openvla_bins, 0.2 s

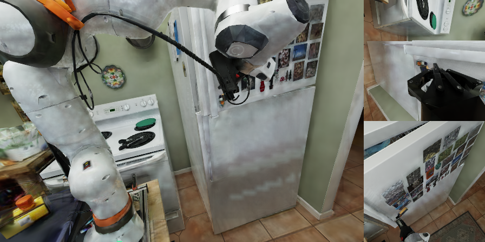R 168 -147 595, -16 21 96, -31 -94 16, 0. Camera 453, -16 -92 -36

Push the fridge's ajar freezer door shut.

122 123 145 129 130 129 0
